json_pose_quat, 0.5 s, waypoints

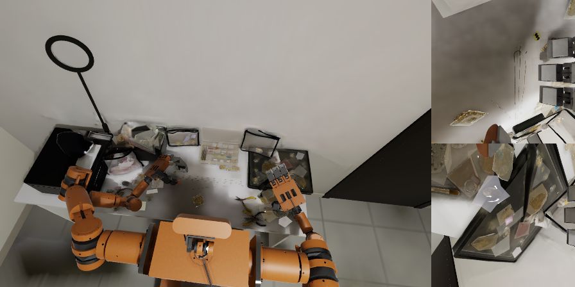R 397 -369 124, 17 -27 -95, -89 38 -26, 112, tips -128 -32 146, -221 -158 112, -197 -190 111, -170 -216 97. L 438 210 75, -43 -65 -63, 80 5 -59, 75, tips -133 52 135, -167 137 129, -143 166 128, -116 188 103. Camera -89 -36 1356, 53 4 -85, 10 -99 2
{"right": {"position": [0.397, -0.369, 0.124], "rotation": [0.003, 0.534, -0.830, 0.160], "gripper": 0.112, "thumb": [-0.128, -0.032, 0.146], "index": [-0.221, -0.158, 0.112], "middle": [-0.197, -0.190, 0.111], "ring": [-0.170, -0.216, 0.097]}, "left": {"position": [0.438, 0.210, 0.075], "rotation": [0.025, 0.539, 0.725, -0.428], "gripper": 0.075, "thumb": [-0.133, 0.052, 0.135], "index": [-0.167, 0.137, 0.129], "middle": [-0.143, 0.166, 0.128], "ring": [-0.116, 0.188, 0.103]}}

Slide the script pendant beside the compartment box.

{"right": {"position": [0.397, -0.366, 0.124], "rotation": [0.001, 0.536, -0.830, 0.156], "thumb": [-0.128, -0.033, 0.146]}, "left": {"position": [0.438, 0.206, 0.074], "rotation": [0.021, 0.545, 0.720, -0.429], "gripper": 0.074, "thumb": [-0.133, 0.053, 0.134], "middle": [-0.143, 0.166, 0.127], "ring": [-0.116, 0.188, 0.104]}}
